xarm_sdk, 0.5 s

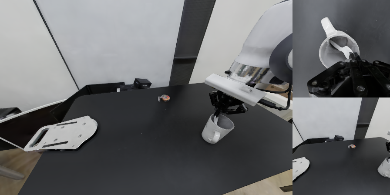R 456 80 143, -1 -1 -100, 97 23 -1, 4. Camera 270 452 441, 76 -21 -61, -25 -97 1
arm.set_servo_cartesian([456.4, 79.7, 143.0, -179.6, 0.4, 103.5])
arm.set_gripper_position(38)

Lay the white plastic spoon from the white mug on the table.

arm.set_servo_cartesian([469.9, 83.7, 238.9, -179.6, 0.3, 103.6])
arm.set_gripper_position(3)
